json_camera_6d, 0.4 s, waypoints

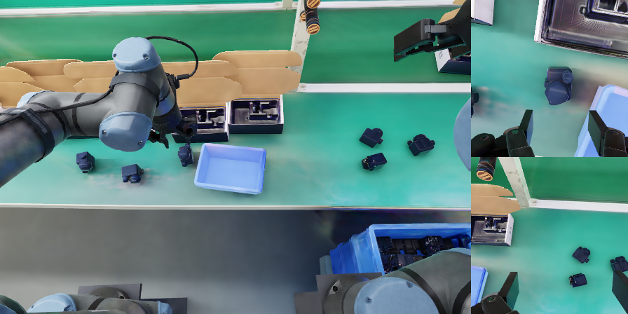R 308 -169 450, 2 -4 100, 100 -5 -3, 87. L -159 -41 757, 5 44 89, 99 -17 2, 55. Camera 772, -6 -45 -89
{"right": {"position": [0.308, -0.169, 0.450], "rotation": [-0.051, -0.998, -0.036, 0.998, -0.050, -0.025], "gripper": 0.087}, "left": {"position": [-0.159, -0.041, 0.757], "rotation": [-0.160, -0.880, 0.447, 0.986, -0.167, 0.024], "gripper": 0.055}}

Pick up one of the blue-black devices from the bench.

{"right": {"position": [0.308, -0.169, 0.450], "rotation": [-0.051, -0.998, -0.036, 0.998, -0.050, -0.025], "gripper": 0.087}, "left": {"position": [-0.157, -0.013, 0.824], "rotation": [-0.161, -0.879, 0.450, 0.985, -0.168, 0.025], "gripper": 0.054}}
